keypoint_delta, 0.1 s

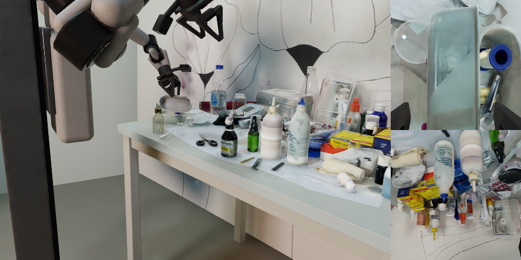R 35 32 990, 51 82 27, -44 -3 90, 89. L -84 305 1647, 36 80 -47, -31 -38 -87, 57. Camera 401, 0 27 96, 100 -1 0

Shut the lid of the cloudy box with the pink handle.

L504502498502504509495496488
